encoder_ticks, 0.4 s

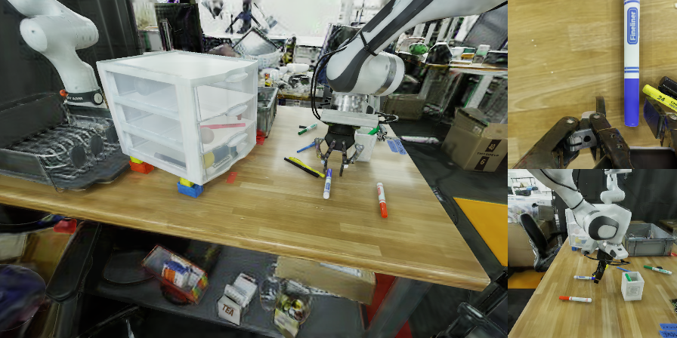R joints -4 48 3 -94 12 129 36, 617 23 20, -22 23 -95, 74 67 -1, 38. Camera 190 531 424, 73 -40 -55, -47 -88 2
2000,2597,2079,976,2187,3518,2452,38

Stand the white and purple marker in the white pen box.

1997,2599,2081,973,2188,3533,2437,38
